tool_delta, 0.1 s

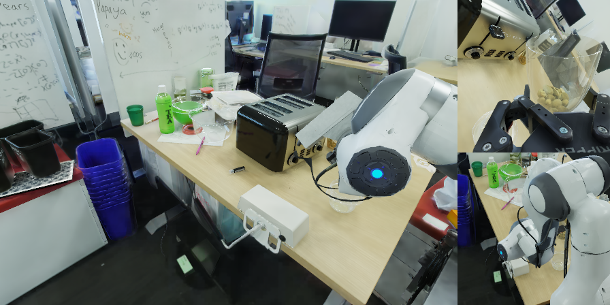R 320 291 536, 39 32 86, 65 -76 -1, 77. Camera 512, 1 54 84, 100 -1 0

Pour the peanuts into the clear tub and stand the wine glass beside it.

R464521504503499483460
